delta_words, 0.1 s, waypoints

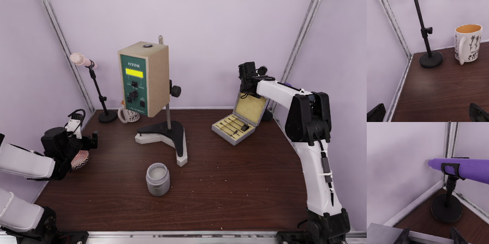R 370 424 781, 55 45 70, 77 6 -64, 44. L -427 499 545, -11 22 97, 98 21 6, 94. Camera 641, 0 63 77, 100 0 0

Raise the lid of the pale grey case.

R left 1 down 3 away 8 ccw 1 tipleft 2 open 26 L right 0
